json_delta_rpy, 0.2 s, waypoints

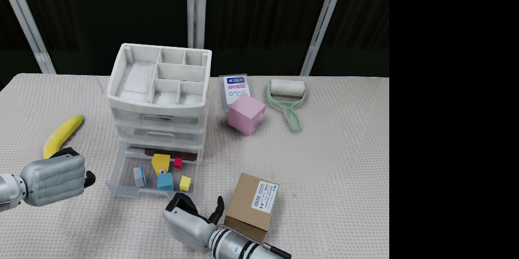R 330 1 51, 77 -18 -61, 2 97 -25, 99, tips -23 70 139, -32 155 142, -33 83 87, -45 85 69, -60 80 59. L 340 283 130, 61 39 -69, 25 -92 -30, 101, tips -9 69 141, 5 157 147, 14 81 85, 30 86 76, 47 84 69. Camera -1 -1 714, 63 1 -78, 4 -100 1

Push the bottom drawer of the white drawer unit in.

{"right": {"position": {"x": 36.0, "y": -1.2, "z": 5.8}, "rotation": {"roll": 0.6, "pitch": -1.1, "yaw": -0.6}, "grip": 0.99, "thumb": {"thumb_x": 0.0, "thumb_y": 0.3, "thumb_z": -0.1}}, "left": {"position": {"x": 0.2, "y": 0.1, "z": 0.3}, "rotation": {"roll": 0.0, "pitch": 0.1, "yaw": 0.0}, "grip": 1.00, "thumb": {"thumb_x": 0.0, "thumb_y": 0.2, "thumb_z": -0.1}, "index": {"index_x": 0.0, "index_y": -0.1, "index_z": 0.0}}}
